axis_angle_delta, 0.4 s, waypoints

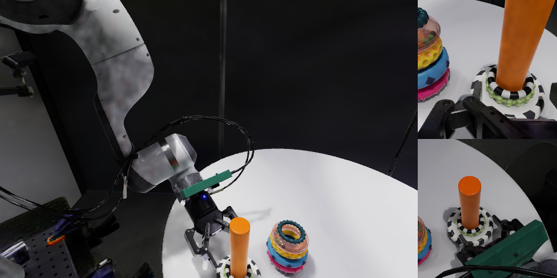R 433 -298 53, -14 -90 -42, -99 15 1, 80. Camera 196 -486 533, 60 65 -47, 73 -69 -1

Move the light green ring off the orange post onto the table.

position: -0.3 -2.9 -1.6; rotation: 0.93 -0.17 0.34 0.2; gripper: 7.7
